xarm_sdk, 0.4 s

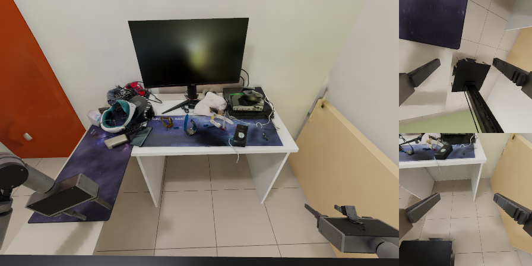R 397 -401 149, 77 1 -63, -1 -100 -3, 92. L 398 371 99, 4 -29 -96, 27 -92 29, 92. Base. Camera 143 3 716, 73 1 -68, 1 -100 0
right.set_servo_cartesian([396.6, -401.4, 148.9, -177.6, -50.7, -2.7])
right.set_gripper_position(850)
left.set_servo_cartesian([398.4, 371.2, 98.6, 163.2, 2.2, 15.5])
left.set_gripper_position(850)
base.move(0.0, 0.0, 0.0)

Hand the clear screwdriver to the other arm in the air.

right.set_servo_cartesian([396.6, -401.3, 148.9, -177.6, -50.7, -2.7])
left.set_servo_cartesian([422.0, 223.9, 194.6, 136.7, 4.6, 0.7])
